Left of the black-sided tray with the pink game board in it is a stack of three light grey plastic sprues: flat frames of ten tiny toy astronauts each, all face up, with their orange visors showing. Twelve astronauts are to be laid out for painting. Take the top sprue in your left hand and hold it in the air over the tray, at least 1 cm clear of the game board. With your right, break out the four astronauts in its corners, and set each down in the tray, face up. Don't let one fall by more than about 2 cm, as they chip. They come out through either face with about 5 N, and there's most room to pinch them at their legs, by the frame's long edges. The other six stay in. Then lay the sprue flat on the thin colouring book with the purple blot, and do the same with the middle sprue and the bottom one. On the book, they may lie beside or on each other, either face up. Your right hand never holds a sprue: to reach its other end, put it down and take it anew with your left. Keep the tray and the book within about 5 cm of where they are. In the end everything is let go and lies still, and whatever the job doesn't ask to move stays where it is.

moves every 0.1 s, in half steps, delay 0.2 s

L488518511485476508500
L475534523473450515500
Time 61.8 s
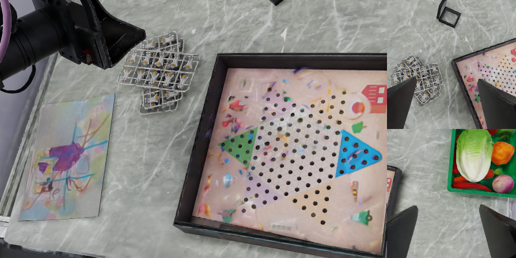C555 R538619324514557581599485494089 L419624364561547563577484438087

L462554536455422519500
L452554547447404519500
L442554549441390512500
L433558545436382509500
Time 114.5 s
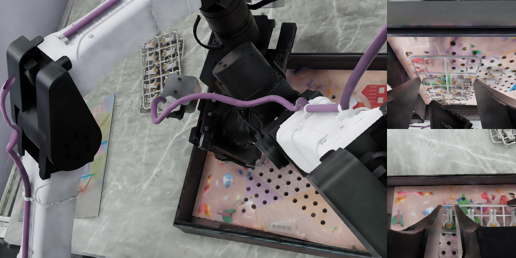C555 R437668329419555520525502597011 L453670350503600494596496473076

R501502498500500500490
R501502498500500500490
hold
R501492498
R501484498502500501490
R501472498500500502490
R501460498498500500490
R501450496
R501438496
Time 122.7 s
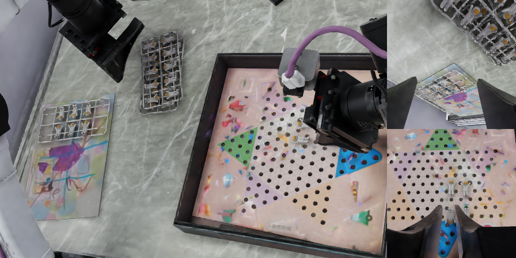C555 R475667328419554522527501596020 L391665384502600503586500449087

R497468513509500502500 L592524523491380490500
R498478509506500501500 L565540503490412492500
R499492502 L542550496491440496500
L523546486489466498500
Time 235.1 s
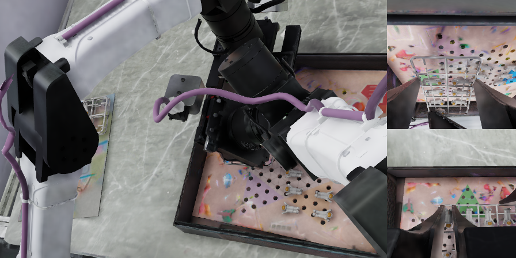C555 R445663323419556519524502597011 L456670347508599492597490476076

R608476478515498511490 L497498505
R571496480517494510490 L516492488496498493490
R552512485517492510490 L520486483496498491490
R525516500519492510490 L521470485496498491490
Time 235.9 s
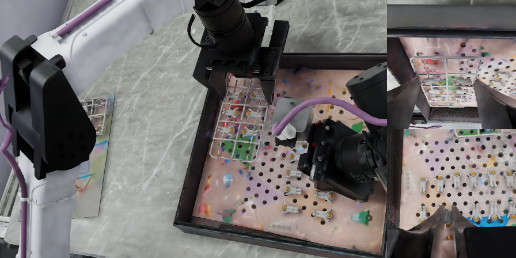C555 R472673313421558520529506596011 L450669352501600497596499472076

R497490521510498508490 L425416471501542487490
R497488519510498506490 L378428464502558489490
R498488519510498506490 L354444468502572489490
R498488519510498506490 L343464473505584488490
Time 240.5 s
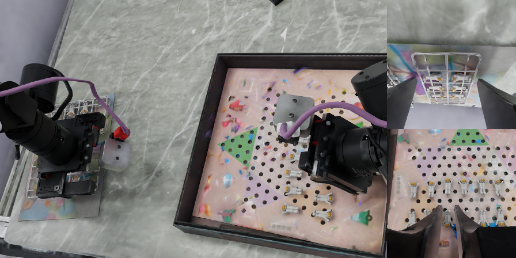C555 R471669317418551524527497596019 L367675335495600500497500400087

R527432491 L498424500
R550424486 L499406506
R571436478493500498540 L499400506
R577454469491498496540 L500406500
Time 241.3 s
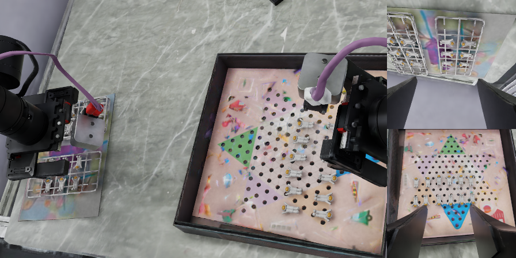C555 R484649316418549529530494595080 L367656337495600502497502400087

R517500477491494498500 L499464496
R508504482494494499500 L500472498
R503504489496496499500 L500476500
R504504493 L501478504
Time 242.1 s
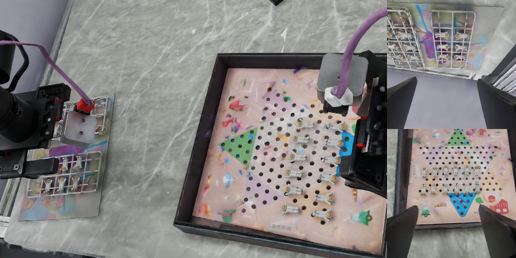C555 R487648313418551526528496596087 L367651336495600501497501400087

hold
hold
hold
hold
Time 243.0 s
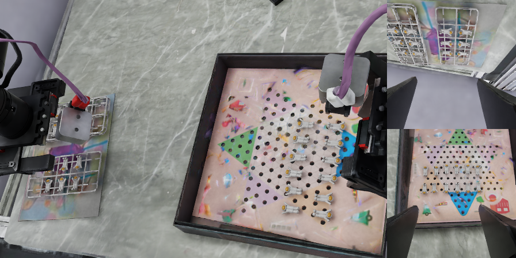C555 R487648313418551525527497596087 L367650336495600502496502400087

hold
hold
hold
hold
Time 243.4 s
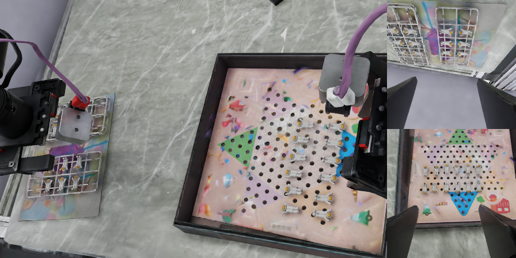C555 R487648313418551525527497596087 L367650336495600502496502400087

hold
hold
hold
hold
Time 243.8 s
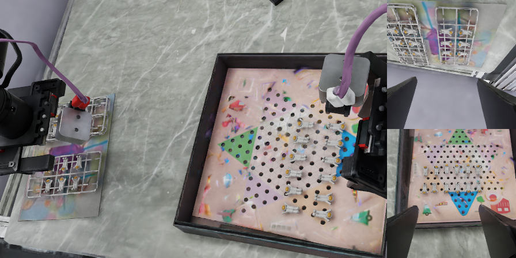C555 R487648313418551525527497596087 L367650336495600502496502400087

done
